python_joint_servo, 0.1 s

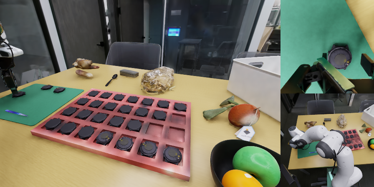R joints 25 29 25 -108 -14 135 80, 414 492 36, -2 6 -100, 38 92 5, 60. Camera 156 -345 330, 78 41 -47, 46 -89 -2
arm.servo_j([0.445, 0.510, 0.442, -1.882, -0.251, 2.357, 1.397])
arm.gripper.move(0.060)

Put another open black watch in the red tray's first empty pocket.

arm.servo_j([0.483, 0.517, 0.408, -1.856, -0.298, 2.307, 1.443])
